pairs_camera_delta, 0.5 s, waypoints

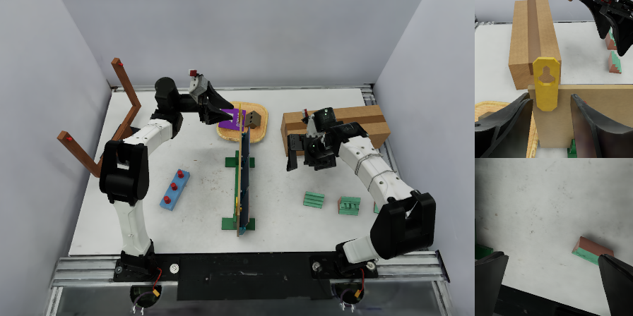R 212 26 928, -25 19 95, 97 -1 25, 89. L -27 -151 914, 100 1 -4, -3 87 -50, 40. Camera 959, -2 -51 -86

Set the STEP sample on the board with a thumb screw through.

R: position x=+53 y=+87 z=+30 rotation rx=-21.1 ry=+20.1 rz=+8.0 grip=+1 | L: grip=+1
